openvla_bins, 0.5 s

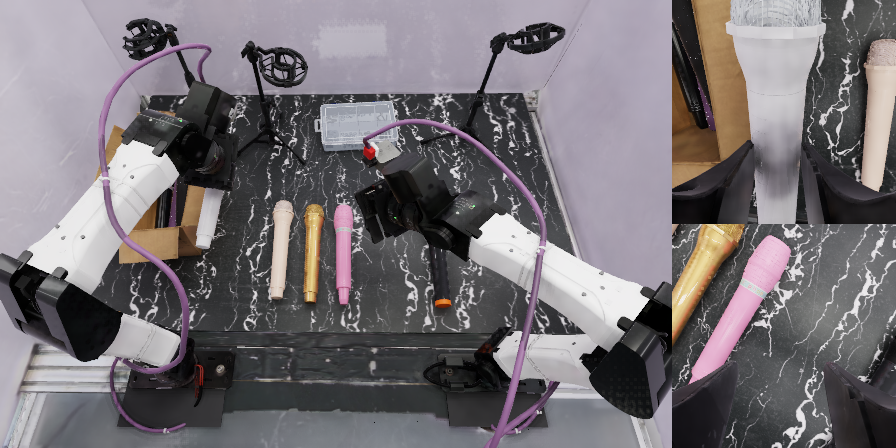R 88 -15 768, -36 -19 91, 86 -45 24, 61. L -233 -82 764, -13 -4 99, 98 13 13, 33. Camera 834, -2 -49 -87

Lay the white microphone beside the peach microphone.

128 128 128 128 128 128 182 158 165 149 115 134 122 0
